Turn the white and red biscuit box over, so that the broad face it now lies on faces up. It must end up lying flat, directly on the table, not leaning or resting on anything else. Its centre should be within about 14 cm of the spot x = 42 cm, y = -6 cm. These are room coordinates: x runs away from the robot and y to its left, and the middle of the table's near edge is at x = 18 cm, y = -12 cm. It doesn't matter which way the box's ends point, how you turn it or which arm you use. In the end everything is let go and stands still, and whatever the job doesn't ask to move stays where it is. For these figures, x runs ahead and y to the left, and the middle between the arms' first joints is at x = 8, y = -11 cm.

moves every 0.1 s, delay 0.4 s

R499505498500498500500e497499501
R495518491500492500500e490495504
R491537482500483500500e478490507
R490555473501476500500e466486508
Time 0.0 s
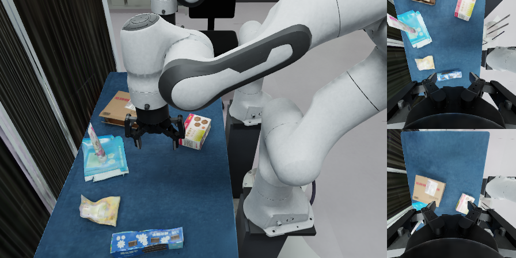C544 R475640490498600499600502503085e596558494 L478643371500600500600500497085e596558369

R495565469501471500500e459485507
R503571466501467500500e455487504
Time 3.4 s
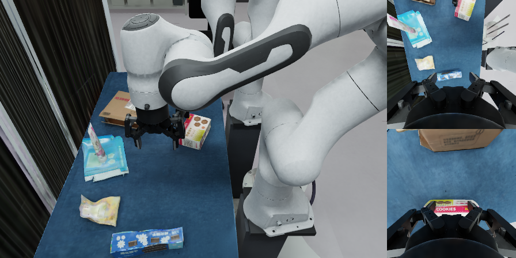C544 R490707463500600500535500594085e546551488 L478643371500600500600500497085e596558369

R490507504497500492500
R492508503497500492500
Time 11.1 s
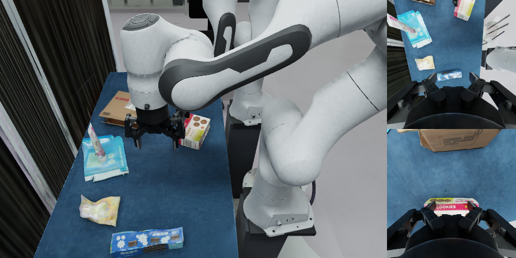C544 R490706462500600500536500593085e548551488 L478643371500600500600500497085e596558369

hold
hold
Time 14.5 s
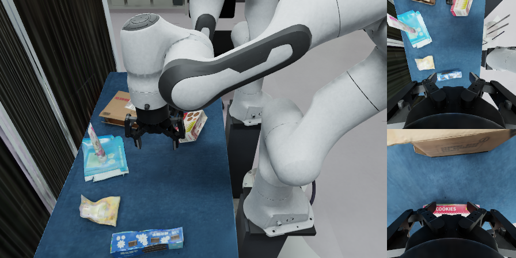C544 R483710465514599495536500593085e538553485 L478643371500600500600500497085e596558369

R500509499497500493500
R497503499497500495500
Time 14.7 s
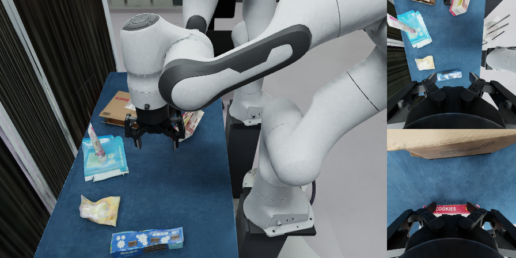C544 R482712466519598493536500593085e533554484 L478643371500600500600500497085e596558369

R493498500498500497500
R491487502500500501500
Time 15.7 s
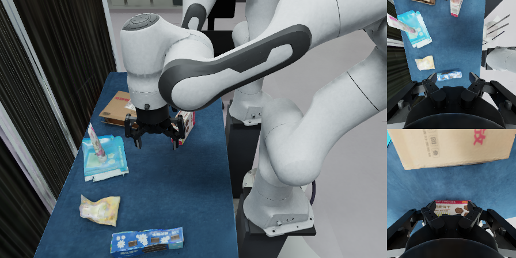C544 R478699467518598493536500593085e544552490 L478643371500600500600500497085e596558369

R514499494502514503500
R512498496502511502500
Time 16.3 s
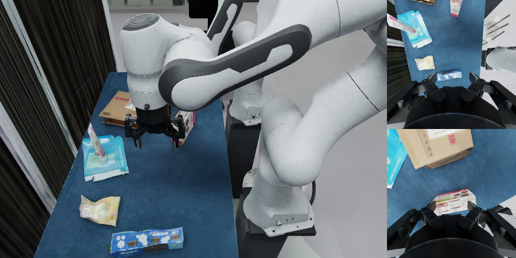C544 R485687464504600498558499582085e569550496 L478643371500600500600500497085e596558369

R508501496501507502500
R507500496501507501500
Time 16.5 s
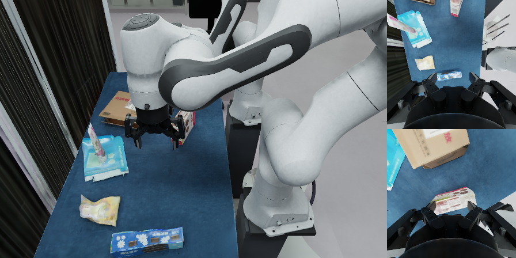C544 R487687464504600499561499579085e570550496 L478643371500600500600500497085e596558369

R506500498500505501500
R504500499500524501500
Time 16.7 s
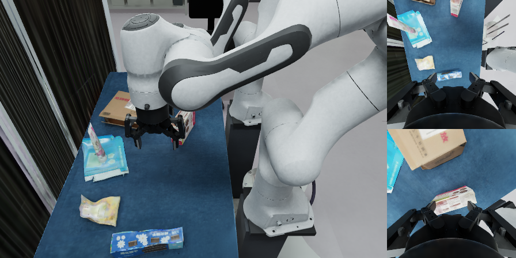C544 R488687464502600499565499576085e572551496 L478643371500600500600500497085e596558369

R501500500500545501500
R500500499501551501500
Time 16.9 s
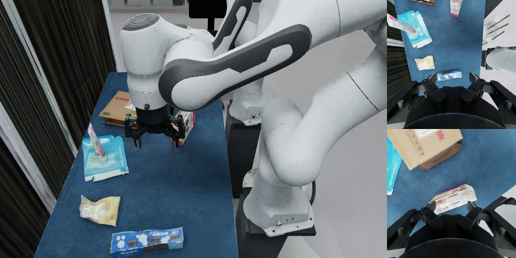C544 R489687463501600500569499573085e573551496 L478643371500600500600500497085e596558369

R500500498500550500500
R500499499500550500500
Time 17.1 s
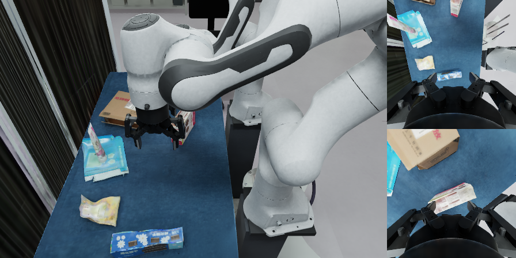C544 R490687463501600500575499566085e575551496 L478643371500600500600500497085e596558369

R500499499500550500500
R501499499501528500500
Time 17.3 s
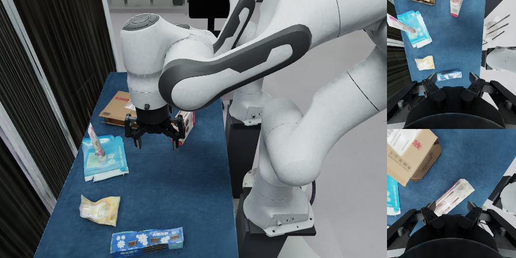C544 R490687463500600500594500535085e576551494 L478643371500600500600500497085e596558369

R501500498501507500500
hold
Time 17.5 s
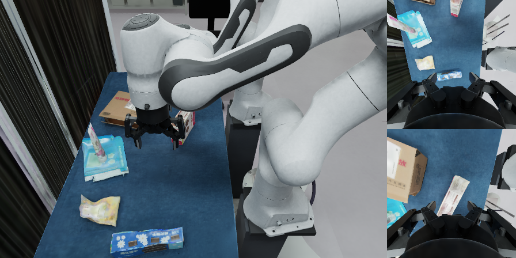C544 R490687463500600499600500498085e577552491 L478643371500600500600500497085e596558369

hold
hold
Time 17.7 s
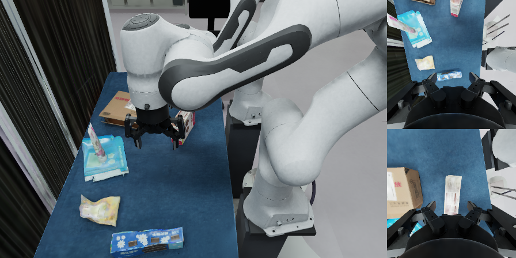C544 R490687463500600500594500467085e578552489 L478643371500600500600500497085e596558369

hold
R500515500499500500485
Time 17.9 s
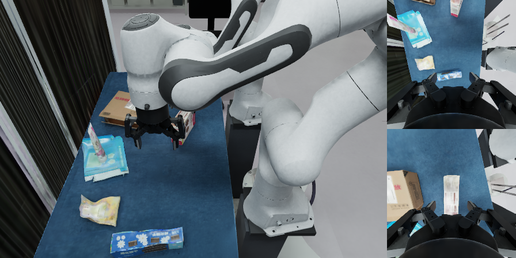C544 R490687462500600500593500464085e579552489 L478643371500600500600500497085e596558369

R500530500499501500485
R500533501499501500489
R499522500
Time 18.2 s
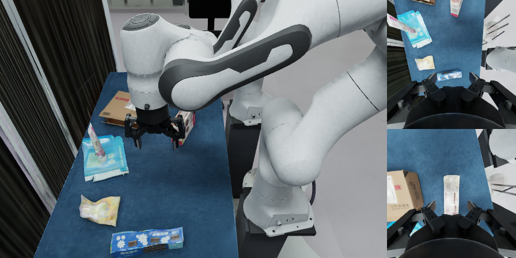C544 R490687462500600500593500464085e578552488 L478643371500600500600500497085e596558369

R498511499
R499507499500499501460
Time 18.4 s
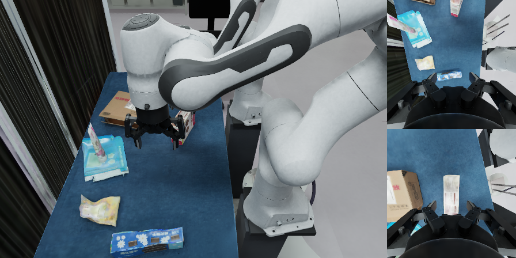C544 R491690462500600500593500464077e574551488 L478643371500600500600500497085e596558369

R499504500500500500460
R499499501500500500460
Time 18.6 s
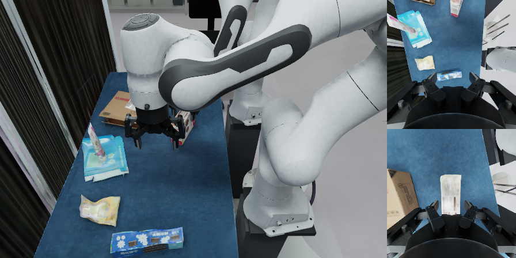C544 R491697463501600499593499463070e565550486 L478643371500600500600500497085e596558369

R500499501500500500460
R500499501500500500460
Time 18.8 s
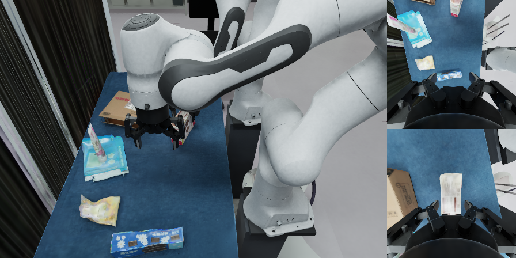C544 R491699462501600499593499463068e562550486 L478643371500600500600500497085e596558369

R501500501500500500460
R501500501500500500460
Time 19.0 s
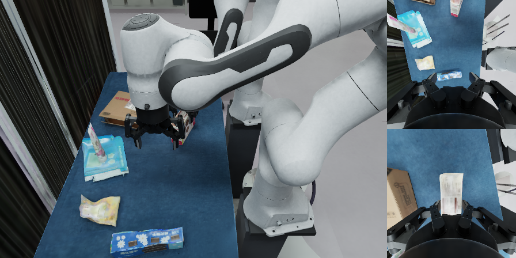C544 R490700462501600499593499463052e561550485 L478643371500600500600500497085e596558369

R501500501500500500460
R501500501500500500461
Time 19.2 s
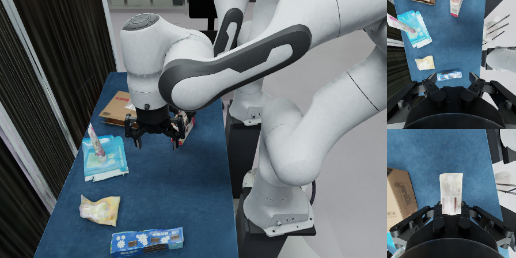C544 R490700462501600499593499463040e561550486 L478643371500600500600500497085e596558369

hold
hold
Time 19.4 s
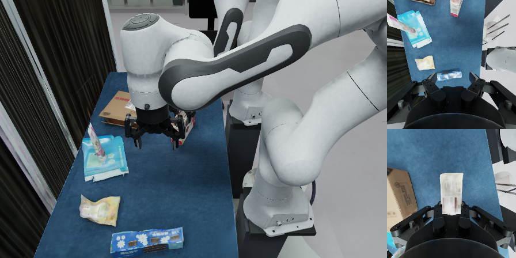C544 R490699462501600499593499463040e561550486 L478643371500600500600500497085e596558369

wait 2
R500488500
R500476500
R499461499
R500456498
R499473498
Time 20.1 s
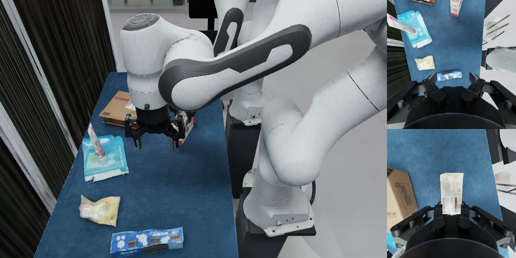C544 R490699463501600499593499463039e563550486 L478643371500600500600500497085e596558369

R499490499
R499503499
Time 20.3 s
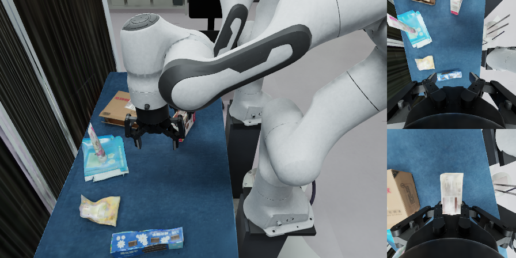C544 R490693463500600499593499463039e570551487 L478643371500600500600500497085e596558369

R498501499
R497498499
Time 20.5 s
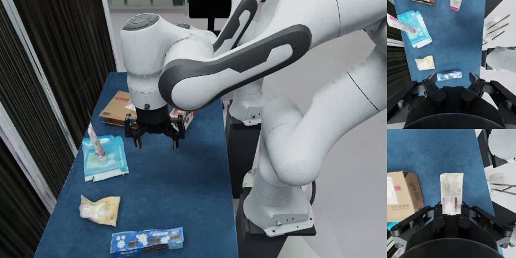C544 R491687463500600499593499463039e579552489 L478643371500600500600500497085e596558369

R498498499
R498499500
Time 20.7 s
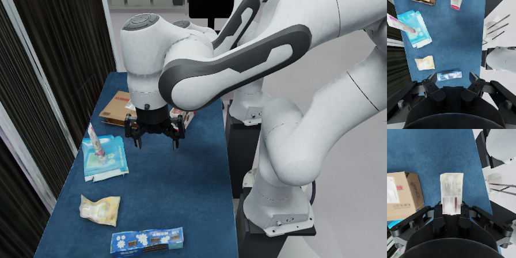C544 R491685463501600499593499463039e582553489 L478643371500600500600500497085e596558369

hold
hold
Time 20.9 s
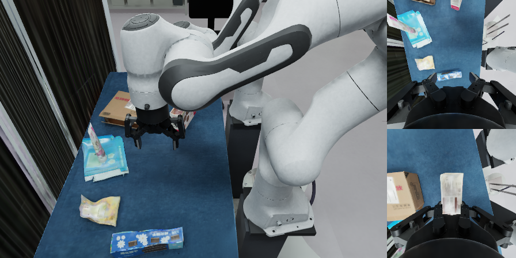C544 R491685463501600499593499463039e582553489 L478643371500600500600500497085e596558369

R498500491495505497490
R496501481490511493490
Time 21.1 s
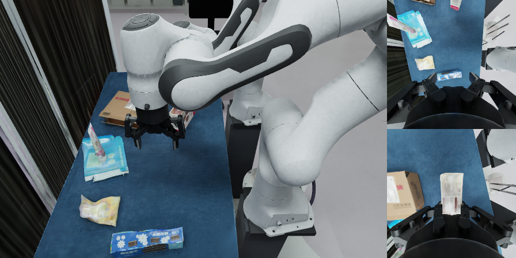C544 R490685462501600499593499463039e582553489 L478643371500600500600500497085e596558369

R494502474487513491490
R493502474487512491490
R495502475487512492490
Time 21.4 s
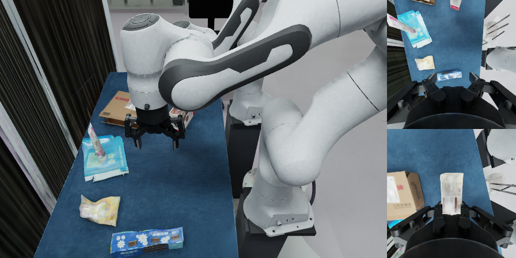C544 R490685462501600498592498462039e581553489 L478643371500600500600500497085e596558369

R496502475487512491490
R495504476487513491490
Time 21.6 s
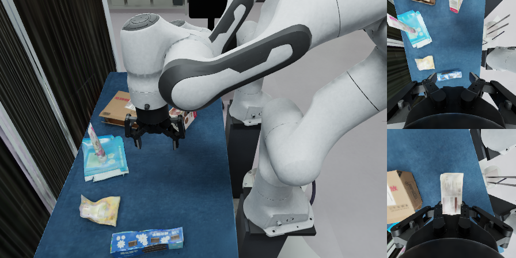C544 R489685458506599490588490454039e577552490 L478643371500600500600500497085e596558369

R494505476487513491490
R494505476487512492490
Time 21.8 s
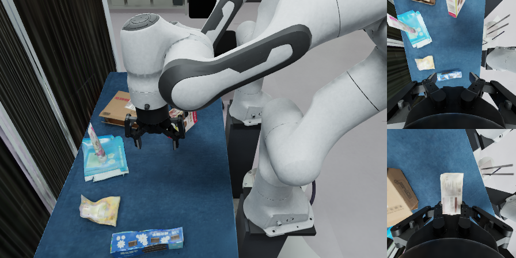C544 R488685453511598481583480447039e570550490 L478643371500600500600500497085e596558369

R495505476487512492490
R494506476487513492490
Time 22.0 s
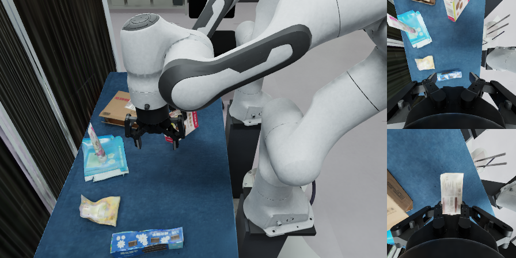C544 R487686449515595471576470442039e565550490 L478643371500600500600500497085e596558369

R494507477487513492490
R494509477487513492490
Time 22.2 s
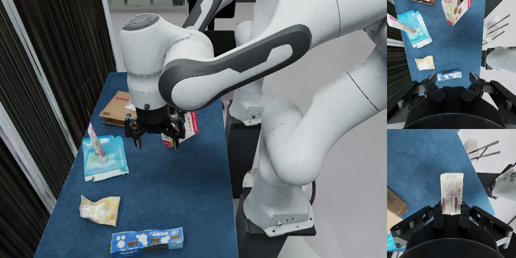C544 R486687444517590461568460438039e559550490 L478643371500600500600500497085e596558369

R494509477487513492490
R494511479487513492490
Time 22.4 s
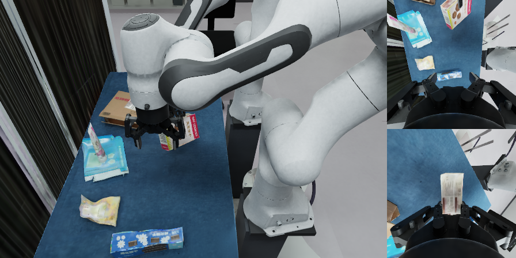C544 R485687439519585451559451436039e554550489 L478643371500600500600500497085e596558369

R494512480487512492490
R494514481487513493490
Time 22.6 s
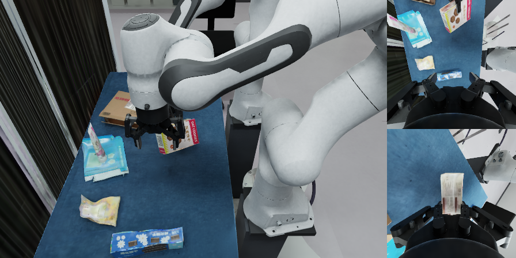C544 R484689435519579442550442436039e548551488 L478643371500600500600500497085e596558369

R494515482487513492490
R496516486488512493490
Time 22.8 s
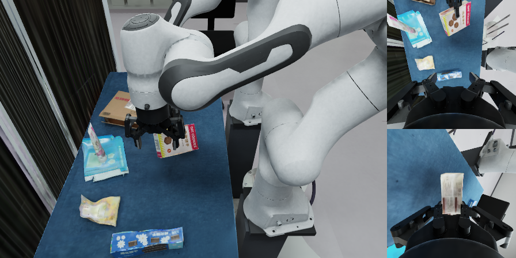C544 R483691430517573433540433437039e542552487 L478643371500600500600500497085e596558369

R496514490490510494490
R496512493492509495490
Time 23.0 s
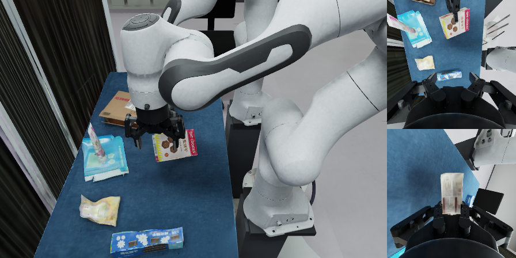C544 R482693427515565426530425441039e536554485 L478643371500600500600500497085e596558369

R498509495494506496490
R499509497495505497490
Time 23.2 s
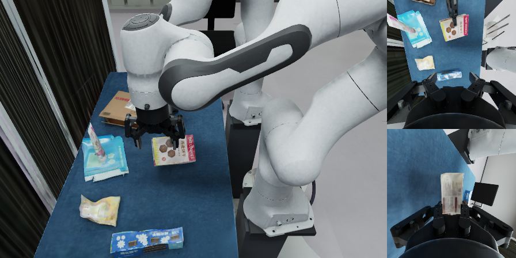C544 R481696423512557419520419445039e529556484 L478643371500600500600500497085e596558369

R499508499496505498490
R499507498496505498490
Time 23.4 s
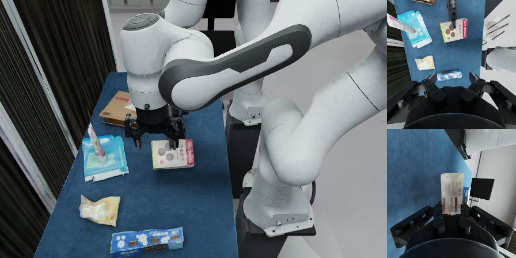C544 R481699422508551415512414450039e523559483 L478643371500600500600500497085e596558369

R499507498496504498490
R499508498496504498490
